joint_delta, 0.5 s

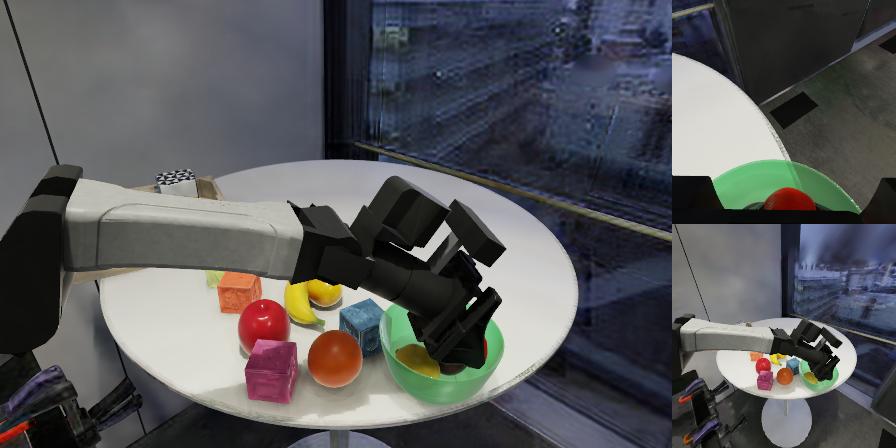R joints -26 142 127 -18 11 6, 577 -317 64, 65 -54 -54, -63 -78 2, 38. Camera 182 -478 455, 62 62 -48, 70 -71 0

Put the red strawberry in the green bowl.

R501500511489501501513
